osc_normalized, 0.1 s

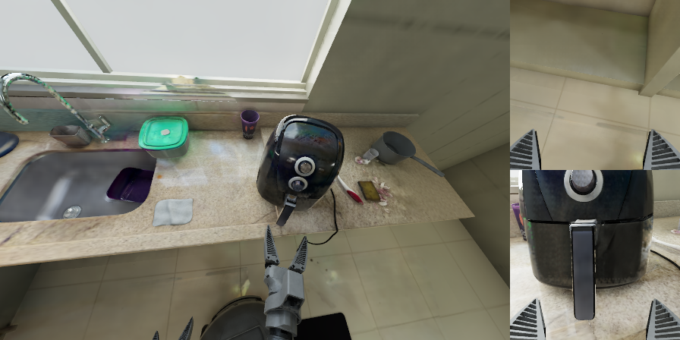R 615 -242 75, 79 -49 -38, -53 -85 0, 119. L 427 225 -234, 48 -1 -88, 1 -100 2, 119. Base. Camera 596 -66 625, 45 -23 -86, -28 -95 10

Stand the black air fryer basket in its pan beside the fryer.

[0.000, 0.000, 0.000, 0.000, 0.000, 0.000, -0.94, 0.000, 0.000, 0.000, 0.000, 0.000, 0.000, -0.98, 0.000, 0.000, 0.000]
